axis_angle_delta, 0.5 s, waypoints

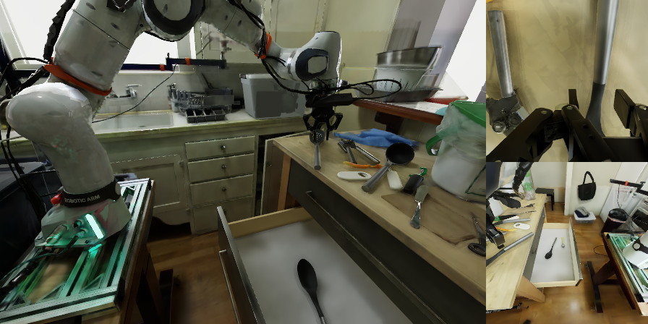R 763 89 70, 17 2 -99, -84 52 -14, 43. Camera 278 -541 317, 24 86 -44, 97 -25 2

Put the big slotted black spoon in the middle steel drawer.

position: -0.6 0.2 -5.3; rotation: -0.08 0.96 -0.27 1.3; gripper: 4.2
